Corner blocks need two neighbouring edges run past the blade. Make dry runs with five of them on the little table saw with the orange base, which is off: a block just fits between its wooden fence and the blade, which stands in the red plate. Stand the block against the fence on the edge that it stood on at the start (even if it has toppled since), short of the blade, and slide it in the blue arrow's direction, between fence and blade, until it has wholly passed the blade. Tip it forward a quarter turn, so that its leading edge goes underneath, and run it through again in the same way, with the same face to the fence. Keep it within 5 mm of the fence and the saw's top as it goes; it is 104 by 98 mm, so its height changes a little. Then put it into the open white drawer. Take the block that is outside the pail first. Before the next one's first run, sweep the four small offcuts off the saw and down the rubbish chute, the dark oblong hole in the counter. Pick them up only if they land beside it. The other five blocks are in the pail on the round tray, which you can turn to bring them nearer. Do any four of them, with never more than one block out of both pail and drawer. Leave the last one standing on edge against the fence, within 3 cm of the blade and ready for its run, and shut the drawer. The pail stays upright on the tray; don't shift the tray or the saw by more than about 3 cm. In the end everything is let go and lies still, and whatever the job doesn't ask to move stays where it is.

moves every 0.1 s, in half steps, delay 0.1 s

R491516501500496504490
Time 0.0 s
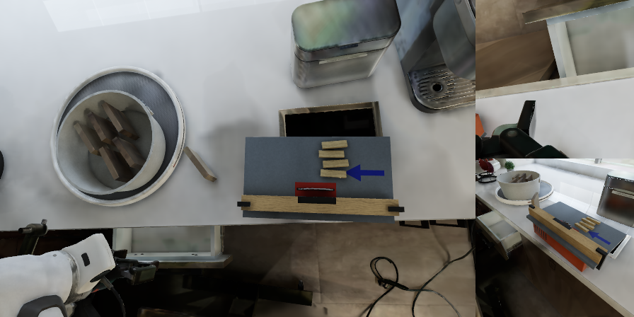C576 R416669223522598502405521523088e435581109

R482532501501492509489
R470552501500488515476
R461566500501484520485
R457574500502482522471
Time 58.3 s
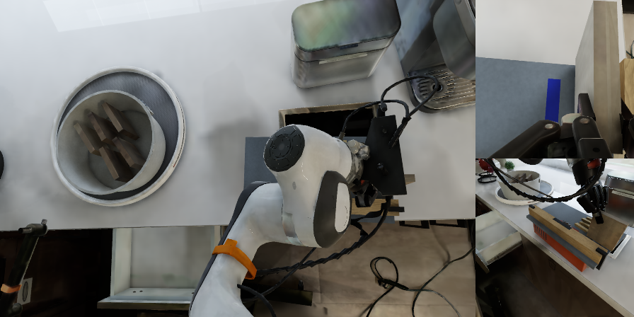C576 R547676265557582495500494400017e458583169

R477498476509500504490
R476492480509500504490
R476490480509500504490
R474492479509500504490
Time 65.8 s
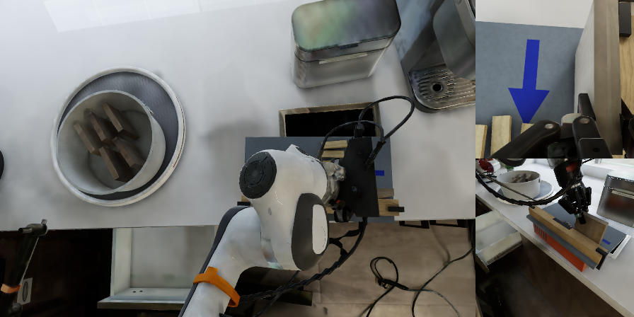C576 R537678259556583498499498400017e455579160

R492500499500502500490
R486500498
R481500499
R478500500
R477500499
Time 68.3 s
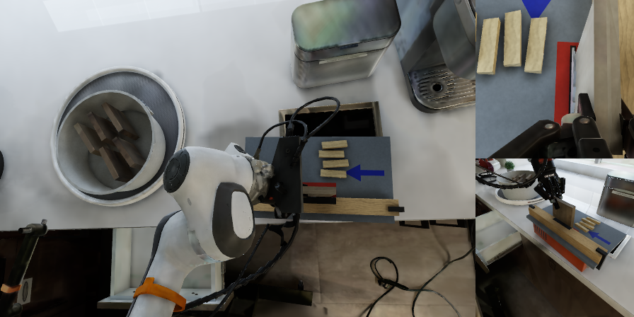C576 R506677261557582497498498400017e449577154

R455504499
R453504498
R453504498
R451504500
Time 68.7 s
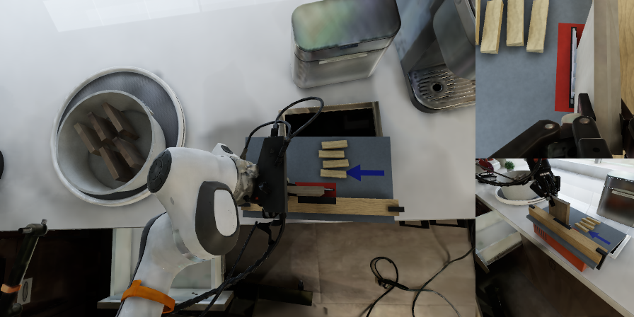C576 R500677261557582497498498400017e447577154

R451504500
R451504500
R451504500
R451506500
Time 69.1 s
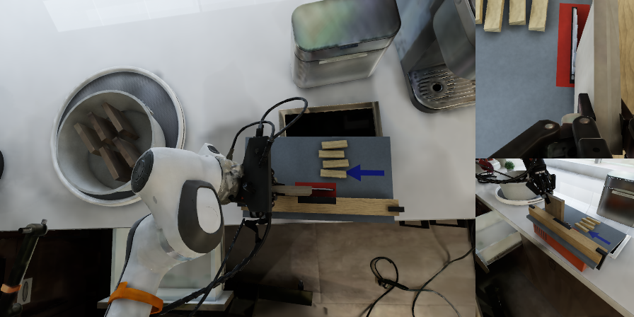C576 R493677261558582497498498400017e446577153

R453506498
R458506498
R464504498
R470504499
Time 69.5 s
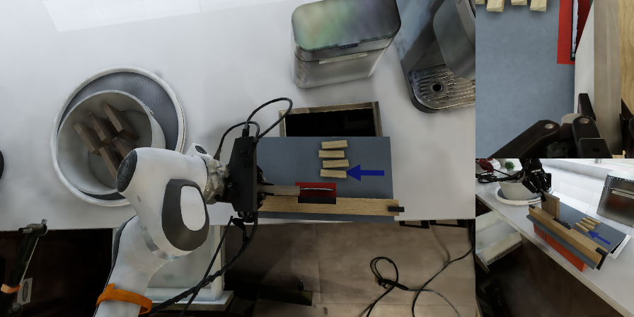C576 R487677261558582497498498400017e445577153

R473504498
R475504498
R481506499
R481502499
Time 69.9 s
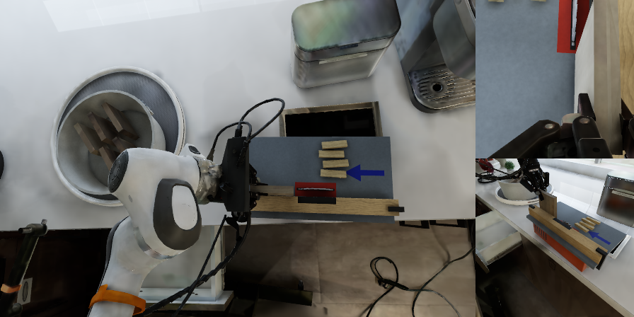C576 R484677261558582497498498400017e445576153

R483496500499500502490
R486496498
R487498499
R491500501
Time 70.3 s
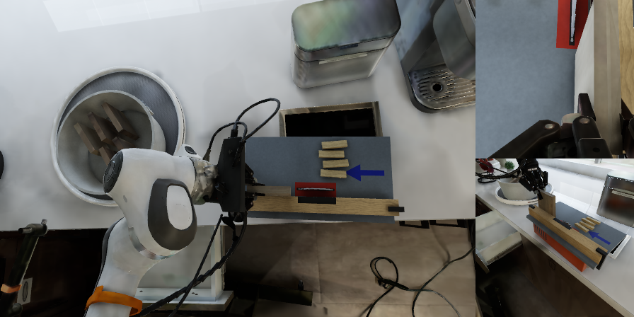C576 R482676261558581497498498400017e445576152

R496502500
R496504500
R496504500
R496504500
R497504501
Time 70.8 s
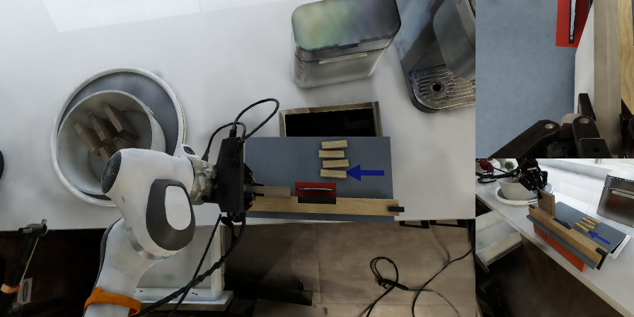C576 R482676261558582497498498400017e445576152

hold
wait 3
R501482507
R503464514
R512448518
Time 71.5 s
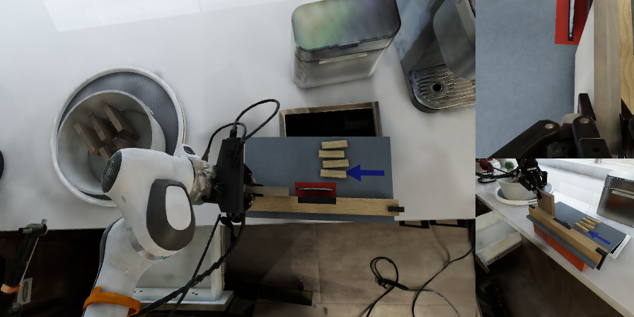C576 R482676261557582497497498400017e445576152

R523438518499500502490
R548448515
R574462510
R595480506
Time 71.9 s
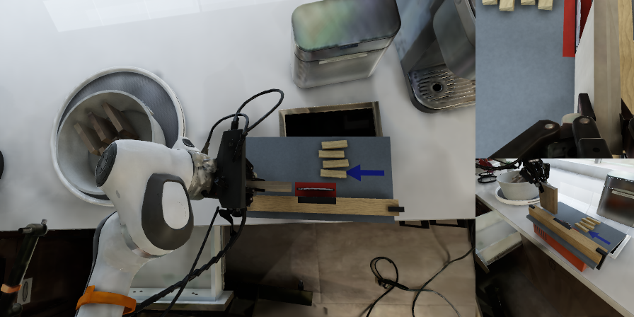C576 R485669263557582498497499400017e445576151

R604490503
R602496509497496501490
R602498515498494499490
R605498518498494499490
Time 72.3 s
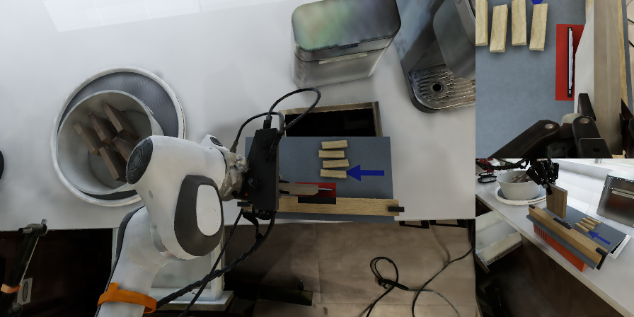C576 R498667261555583495495498400017e447576151

R603500522501494498490
R608500522501494496490
R610500523500494496490
R610500523500492496490
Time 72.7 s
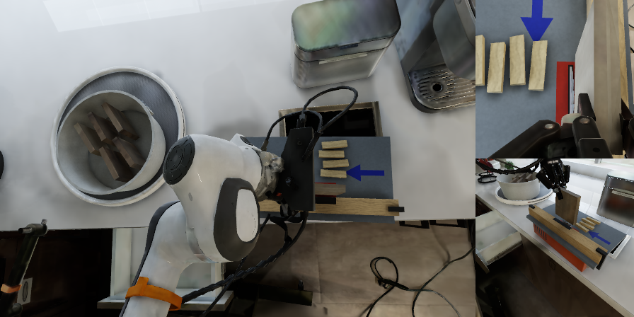C576 R514667261555584496495498400017e449577153

R611500523500492496490
R614500522500494496490
R612500521498494495490
R610504521498494495490
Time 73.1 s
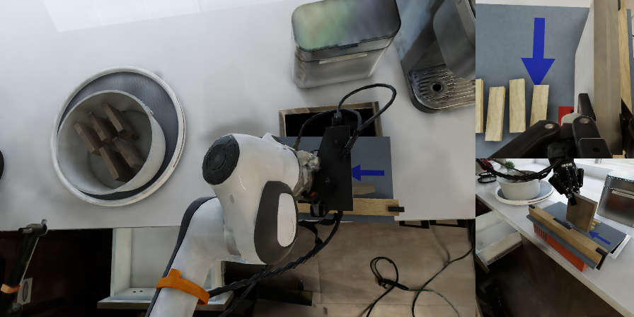C576 R528667261555584496496498400017e452578157

R604510520499494497490
R580510521499494497490
R561526520499494497490
R544536520
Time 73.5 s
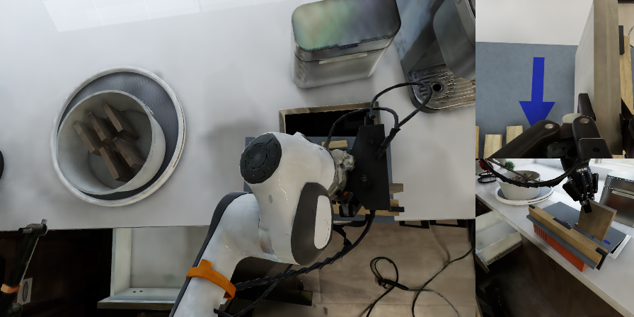C576 R540669261555583496496497400017e455579161

R534534518
R528534511
R524528505
R522524500
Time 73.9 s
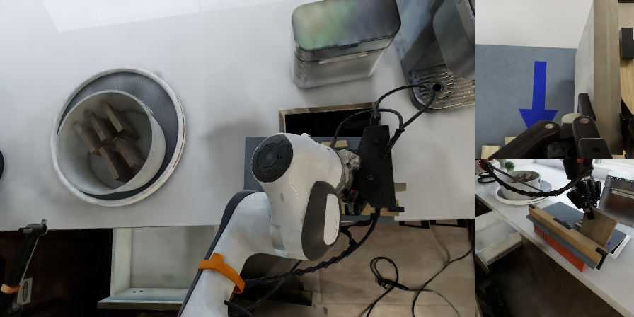C576 R541674262555583495497497400017e456580163

R520522497
R519518497
R515516495
R510514491
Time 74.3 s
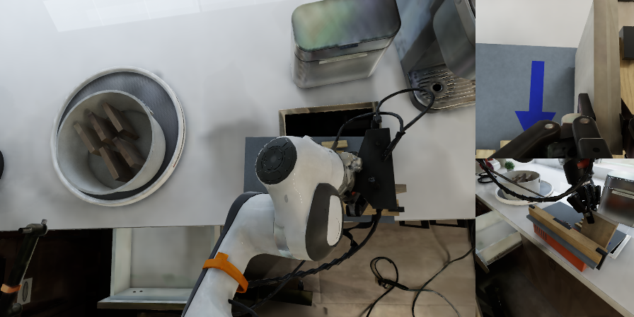C576 R542676261555584495497496400017e456581164

R509514489
R507512488
R508506490
R507502492
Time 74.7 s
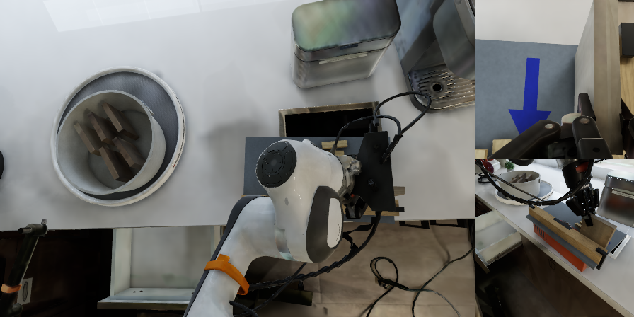C576 R542678260555584495498495400017e457581164

R509500495504498495490
R509500495504498495490
R509500495
R508498497
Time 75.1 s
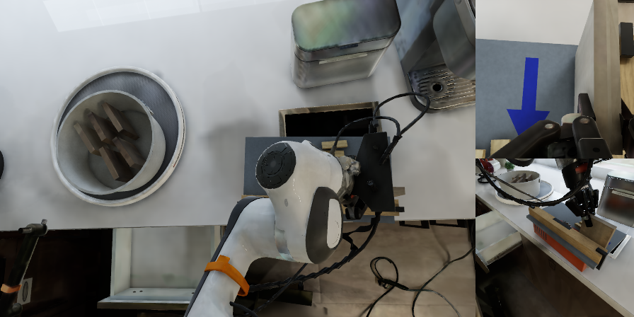C576 R542678260555583495498496400017e457580164

R506498496
R503498497
hold
hold
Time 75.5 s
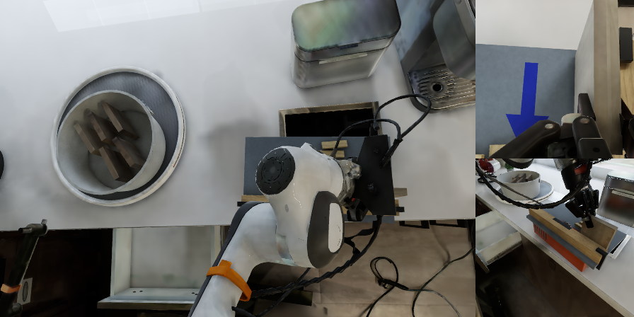C576 R543678259556583497499497400017e456580163

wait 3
R494500500
R487502499
R483502500499502502490
R476500501
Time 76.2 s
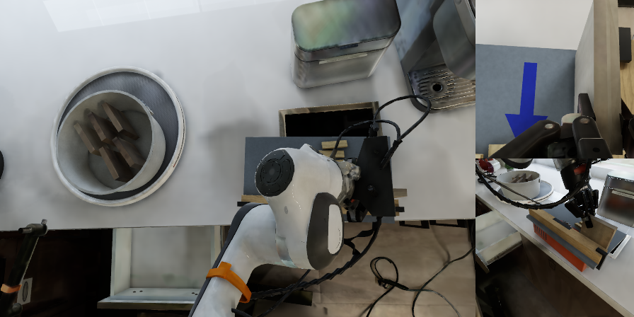C576 R543678259556582497499497400017e456580162

R471500501
R474500500
R480498496
R487498495
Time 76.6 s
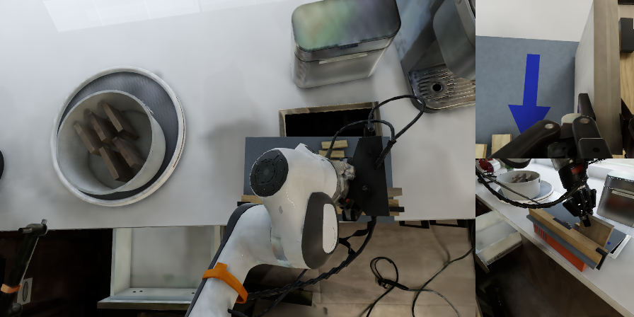C576 R541678259556583498499498400017e456580162

R491498496
R491498496
R491498496
R491500496
R493500497
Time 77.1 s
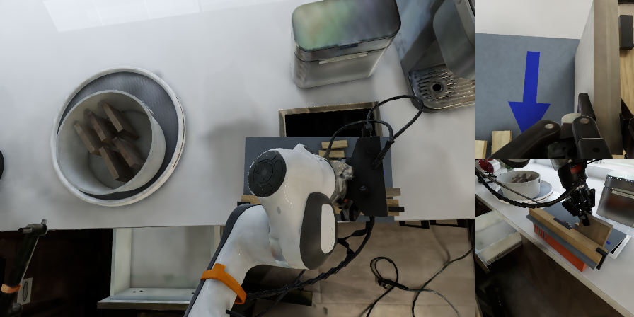C576 R540678259556583497499498400017e456580162

R494500498
R499500497
hold
hold
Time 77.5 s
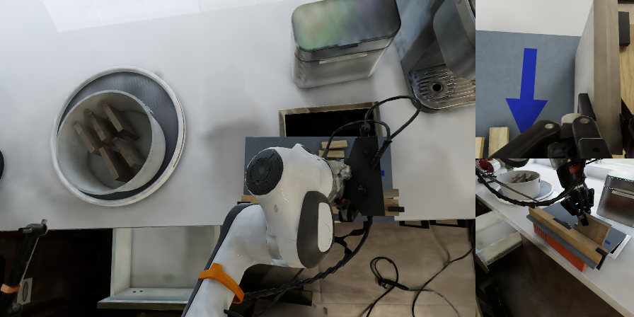C576 R539678259556583496498497400017e455580161

R495500502
R488500502
R482500501
R480500501
R485500500
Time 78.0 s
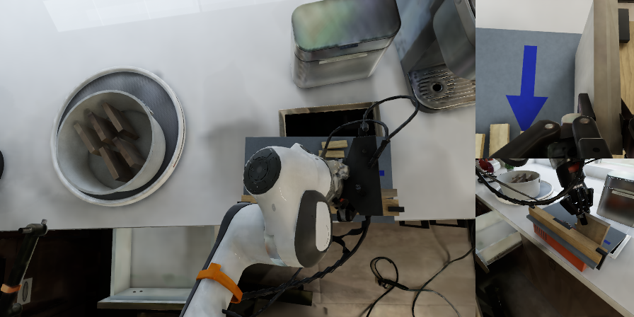C576 R537678259556583496498497400017e455579161

R492500499
R496502499
hold
hold
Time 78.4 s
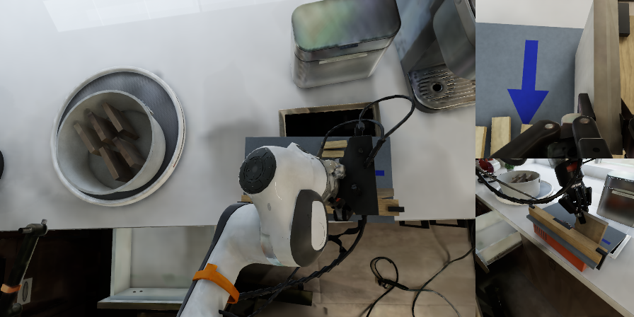C576 R537678259556583496498497400017e455579161

R494502498
R491500501
R485500500
R482500501
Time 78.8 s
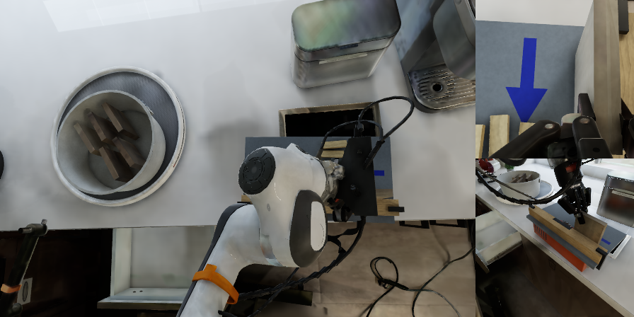C576 R536678259556583496498497400017e455579161

R478500502
R476500501
R472500500
R470500501
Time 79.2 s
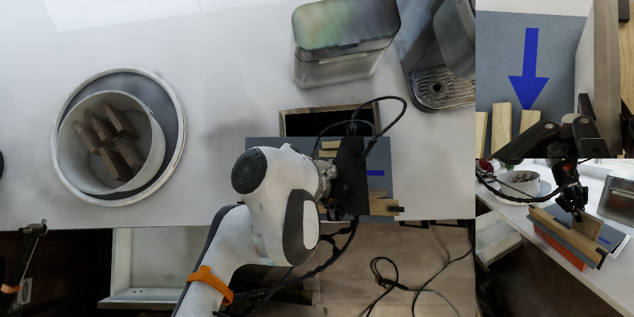C576 R532678259556583496498497400017e454579160

R468500500
R468498500
R468498500
R465498501
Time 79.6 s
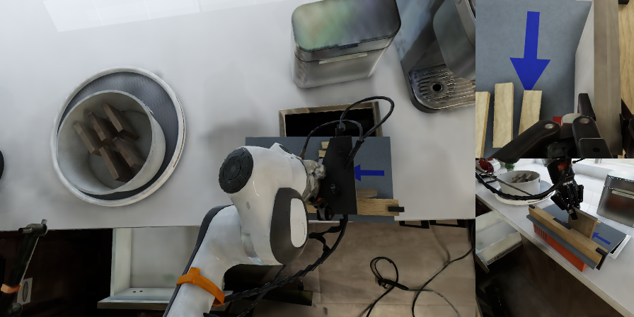C576 R527678259555583496498497400017e453578159

R465498501
R463498500
R462498502
R461498501
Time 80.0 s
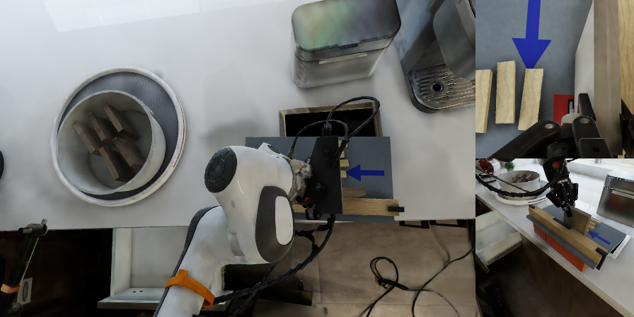C576 R521678260555583496498497400017e451578157

R461498501
R461498501
R461498501
R459498501
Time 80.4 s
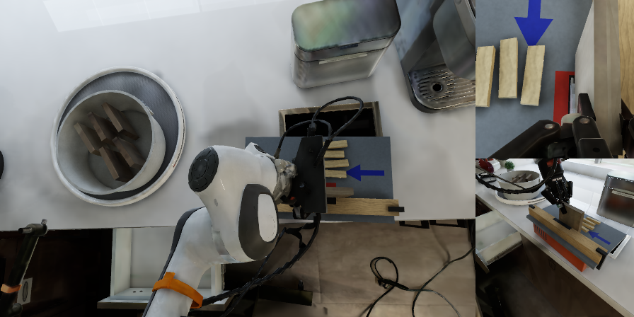C576 R515678260556583496498497400017e450578156

R459498501
R459498501
R459498501
R458500502
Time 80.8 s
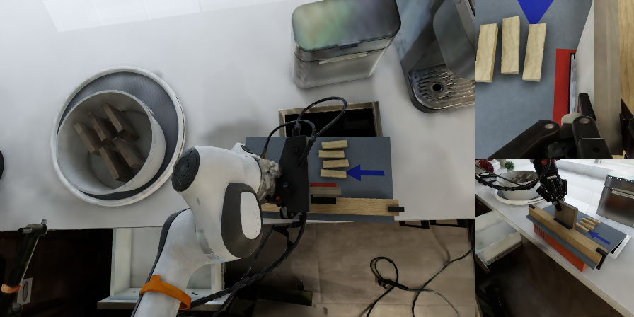C576 R508678260556583496498497400017e449577155

R458500502
R458500502
R458498502
R458498502
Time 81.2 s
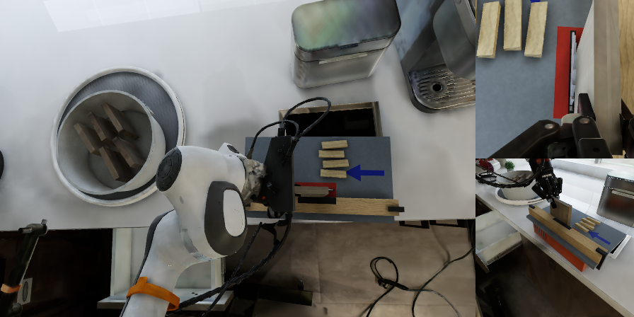C576 R502678261556583496498497400017e448577154

R458498502
R458498502
R458500502
R458500502
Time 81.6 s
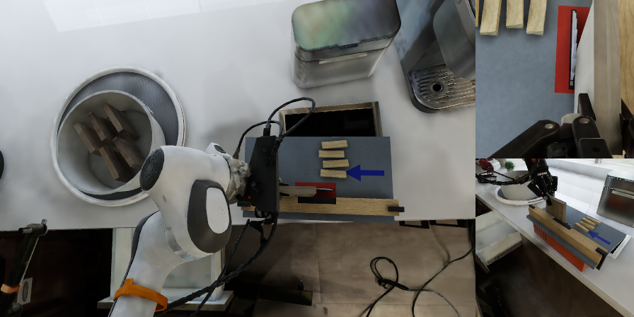C576 R495678261556583496498497400017e447577154

R458500502
R458498502
R461498501
R464498503
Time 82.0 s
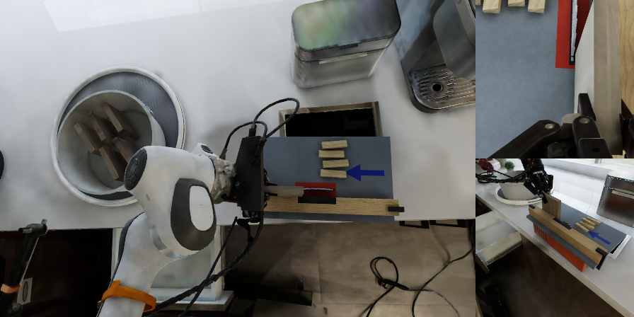C576 R488678261556583496498497400017e446577154

R471498501
R478498502
R480500503
R481500503
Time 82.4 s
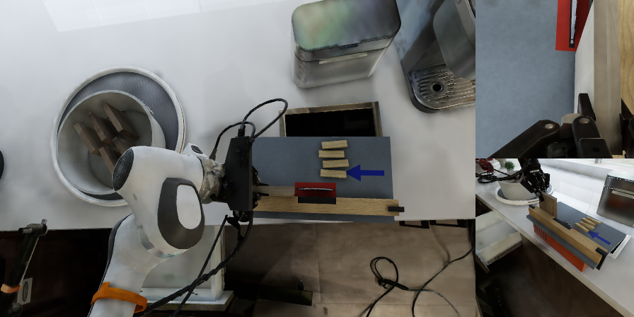C576 R484678261556583496498497400017e445577153

R486500503
R488494502
R490490503503500499490
R495490502
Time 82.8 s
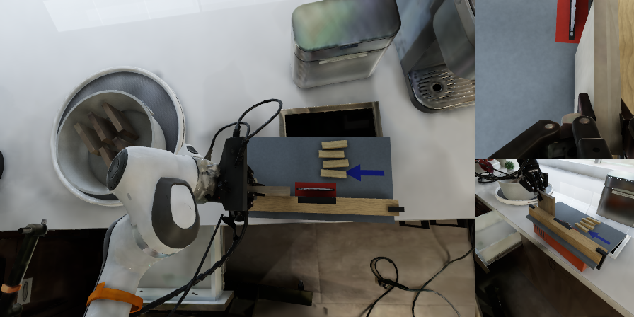C576 R482678261556583496498497400017e445577153

R497492503
R499496502
hold
hold
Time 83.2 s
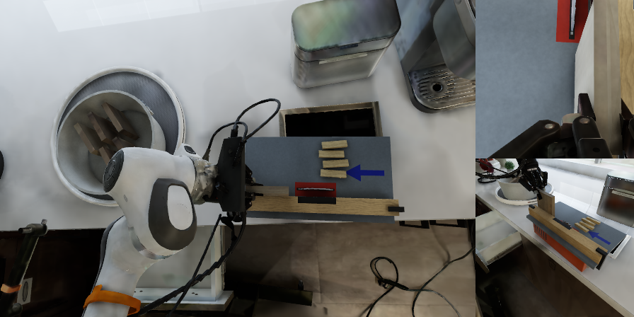C576 R482677261556583497498498400017e445576152

hold
R501480507
R503460510
R502432512
R500412515
R488416508497494501490
R478428502497490503490
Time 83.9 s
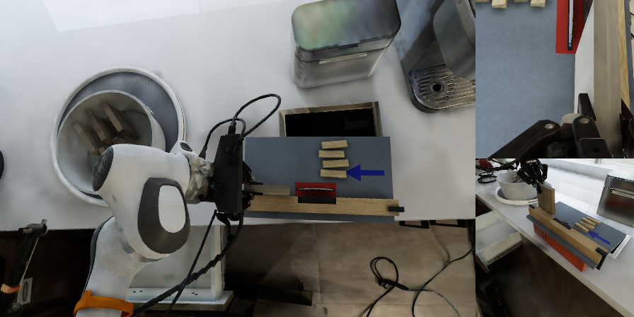C576 R482669261557582497497499400017e444576149

R455456484497482503490
R437474470495478502490
R447490470496480500490
R443498460496480500490
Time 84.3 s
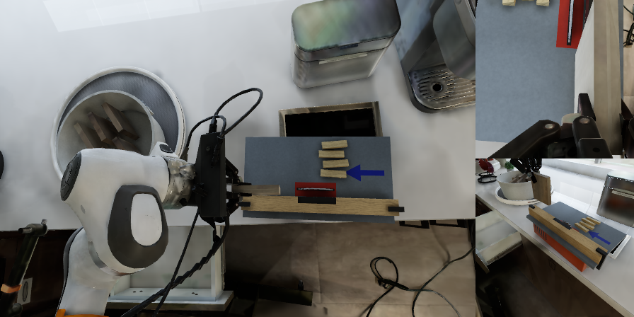C576 R475661260557582501502499400017e443575143

R440500452497478501490
R431500446497476503490
R446498457497478503490
R444500458497478503490
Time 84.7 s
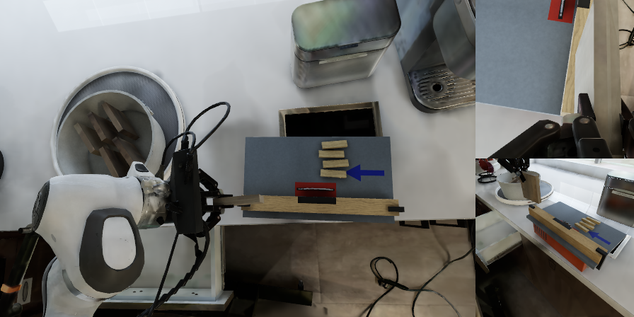C576 R465661253557582505511498401017e442575136

R440502456497476501490
R429506452497474501490
R442504462499476502490
R441510459499476504490
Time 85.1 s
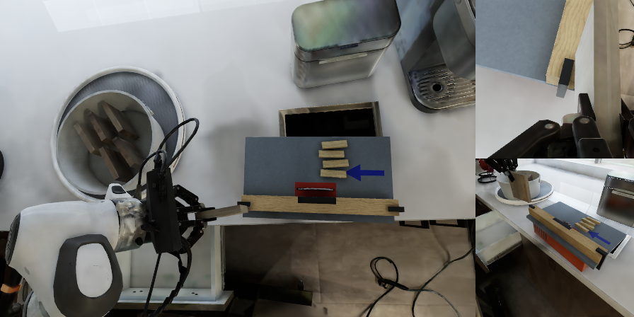C576 R456662247557582509520498402017e442576127

R439516458499476504490
R431524457499474504490
R442520468501476503490
R443530471501476503490
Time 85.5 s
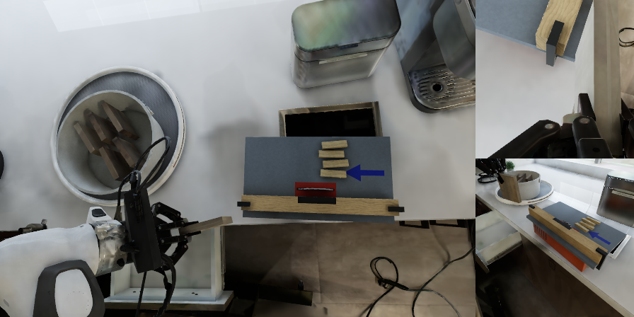C576 R445665238556582514529496404017e443577119

R441538470500478504490
R434546467500476504490
R445538476502480505490
R444544478502482505490
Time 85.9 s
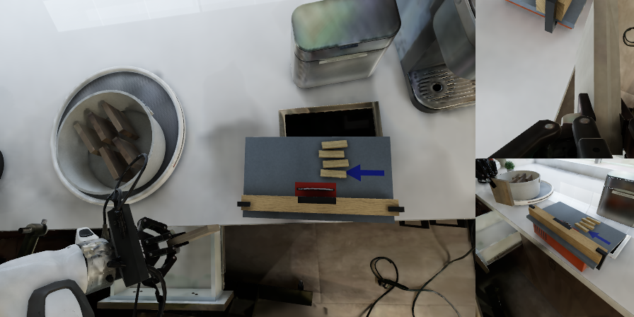C576 R438670233555582518537495407017e444578116

R444550478504482506490
R437558475504482506490
R448548479505486504490
R448552479503486503490
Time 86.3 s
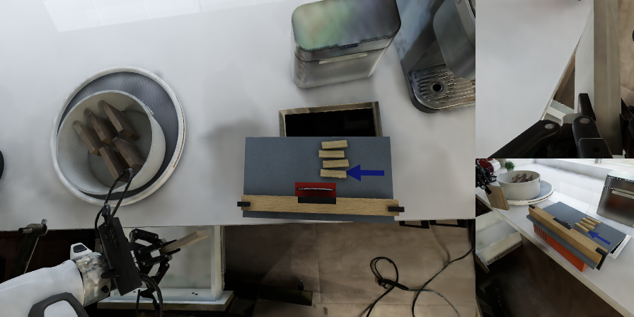C576 R430678228553582523545496411017e445579114

R445558480502484505490
R440566478502484505490
R450554484502488505490
R455564488500490504490
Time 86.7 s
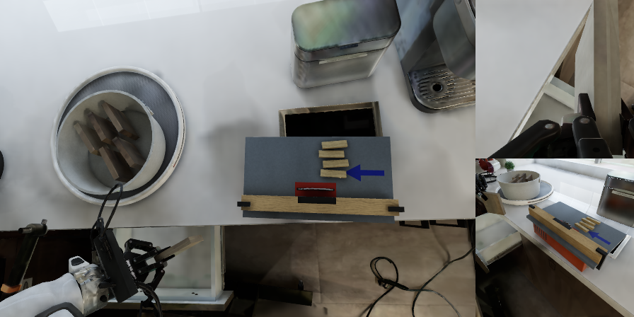C576 R424686223551582527551496414017e445579114

R459576494500490504490
R462580498500490504490
R471592503501492503490
R479598509501494503490
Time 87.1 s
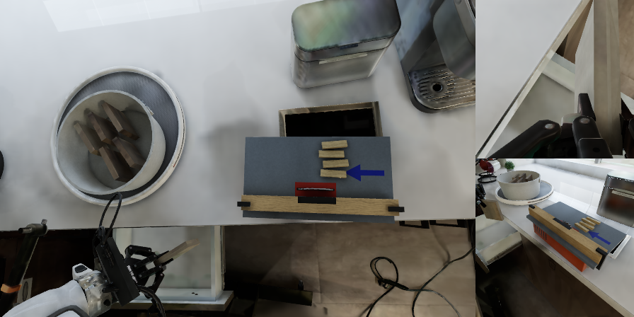C576 R420696220550582529554497416017e442577119

R484592513
R485596516
R485600516
R483584515498498506490
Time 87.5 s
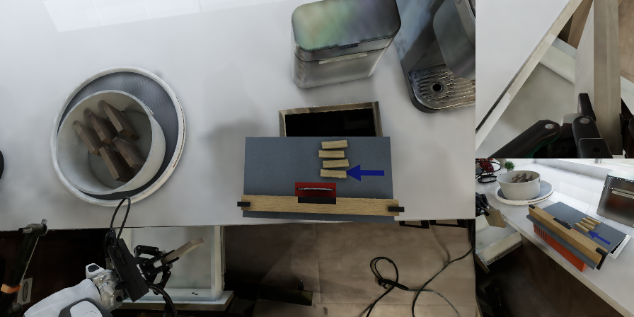C576 R420709220550581530554498416017e438576129

R482590512498498506490
R480594513498498506490
R476578516498498506490
R474586516495498507490
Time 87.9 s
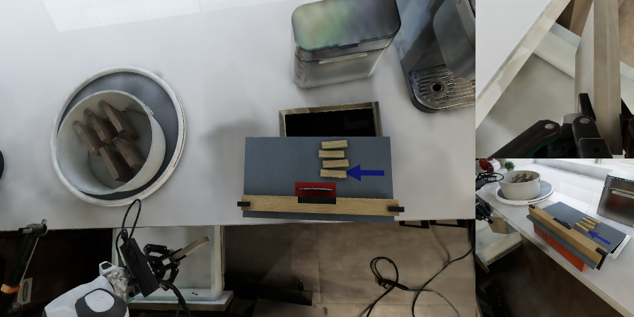C576 R421719220551580531555497416017e435576140

R474584517497498507490
R474582517497498507490
R472580515494500509490
R473570513494500509490
